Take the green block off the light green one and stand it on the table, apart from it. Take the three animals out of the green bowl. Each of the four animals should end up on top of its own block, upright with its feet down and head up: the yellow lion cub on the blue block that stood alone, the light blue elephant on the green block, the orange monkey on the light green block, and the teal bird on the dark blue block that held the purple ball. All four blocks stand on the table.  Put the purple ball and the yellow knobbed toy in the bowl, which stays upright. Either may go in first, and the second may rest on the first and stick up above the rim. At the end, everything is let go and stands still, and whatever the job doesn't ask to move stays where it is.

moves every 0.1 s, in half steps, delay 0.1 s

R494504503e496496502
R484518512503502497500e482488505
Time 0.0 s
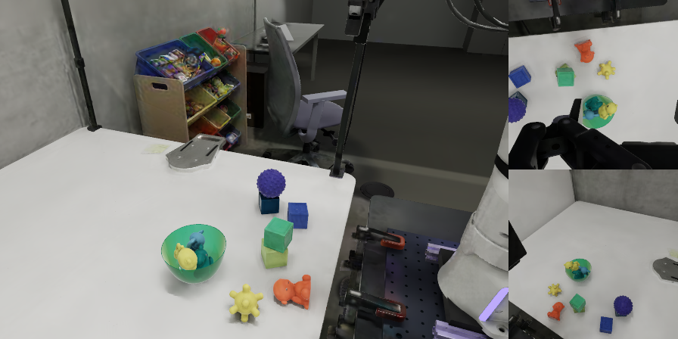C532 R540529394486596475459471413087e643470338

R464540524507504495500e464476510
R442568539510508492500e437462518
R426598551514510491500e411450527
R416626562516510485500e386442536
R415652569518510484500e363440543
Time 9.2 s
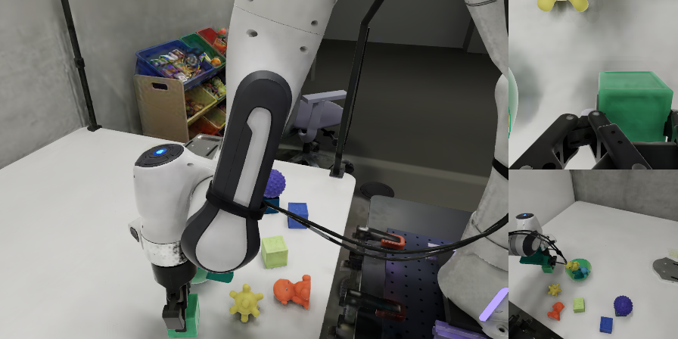C532 R467646351500600498503498400048e536490357

R490528508
R492522509
R493518510
R493512510
R495510512
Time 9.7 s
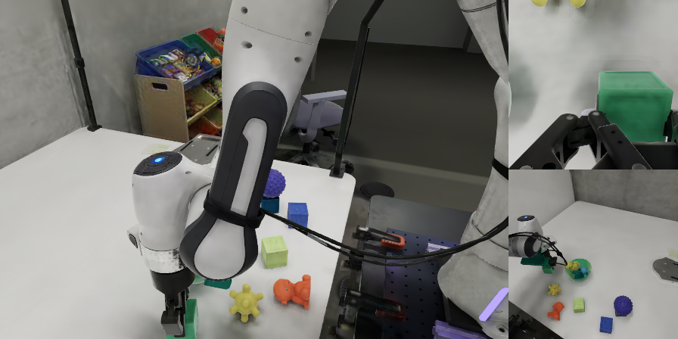C532 R466648351500600498503498400048e534492356

R496508510
R496508510
R498508509
R499508504
R499504501
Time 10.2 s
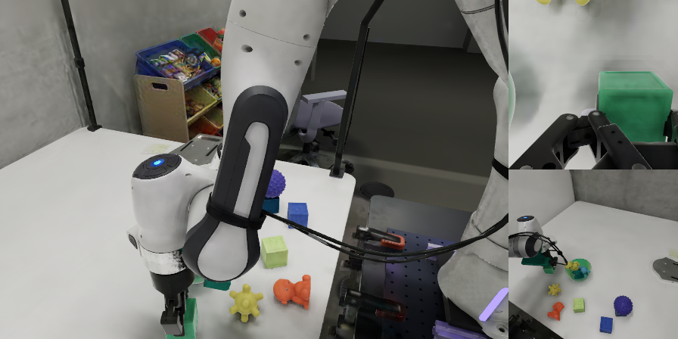C532 R466649352500600500503500400048e534492356

hold
hold
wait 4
R503510503
R504520504504500498490
R504534504
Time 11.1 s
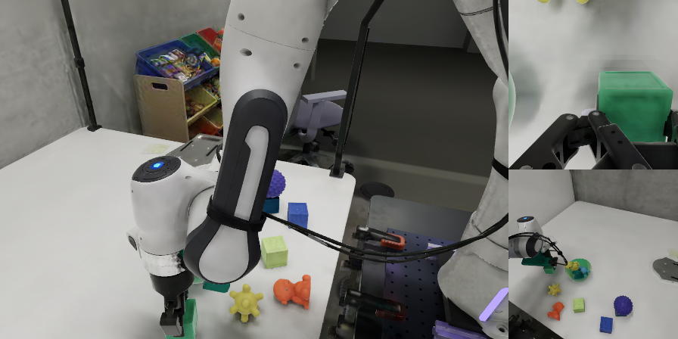C532 R465650352500600501502501400048e533493355

R501544501
R500544497
R497540497
R496530502
R494520500
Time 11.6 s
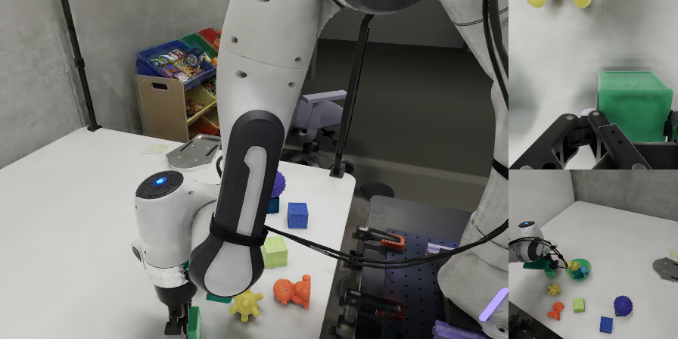C532 R467657353501600502502502400048e531497354

R494512500
R494506500
R497502500501500501540
R497502500501500501540
R499502499500500500540
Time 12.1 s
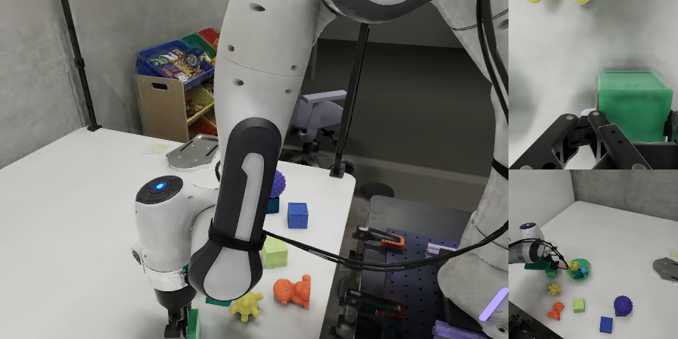C532 R466658353500600503502503400054e530499354

R500502500500500500532
R500490500500500500523
R500478500500500500513
R509444502500500500496
R517410505500502500494
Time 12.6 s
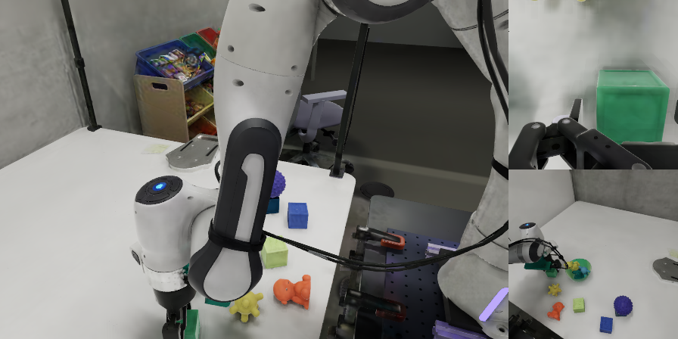C532 R465657353499600503502503400086e531497353

R526412507500518497500
R539424511500534494500
R547446511500548492500
R553464510501554490500
R553472508501556490500
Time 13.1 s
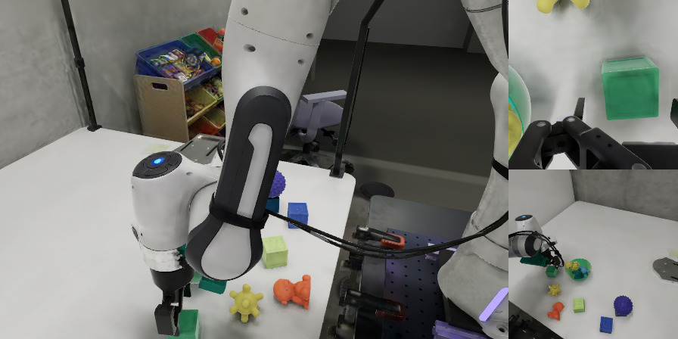C532 R466647355500600504484504401081e535491353

R553476505501556490500
R553476505500558492500
R553474508500558492500
R554474509500558492500
R554474509500558492500
